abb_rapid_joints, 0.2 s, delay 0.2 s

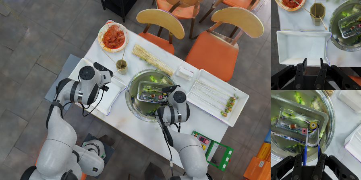R joints 9 29 18 -109 -14 135 -7, 562 -7 86, 0 -2 -100, 67 -74 2, 46. L joints 6 -21 14 -140 6 119 15, 400 431 279, -1 0 -100, 0 -100 0, 45. Camera 352 144 1475, 12 8 -99, 52 -85 0
T_ROB_R: MoveAbsJ [9.3,29.3,17.9,-109.4,-13.9,135.1,-7.0], vmax, fine, tool0;
T_ROB_R: g_MoveTo 45.5;
T_ROB_L: MoveAbsJ [5.7,-20.9,13.6,-139.9,6.4,118.6,15.2], vmax, fine, tool0;
T_ROB_L: g_MoveTo 45.4;

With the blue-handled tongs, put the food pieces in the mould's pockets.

T_ROB_R: MoveAbsJ [9.5,30.6,17.8,-108.3,-12.8,135.4,-7.7], vmax, fine, tool0;
T_ROB_R: g_MoveTo 44.9;
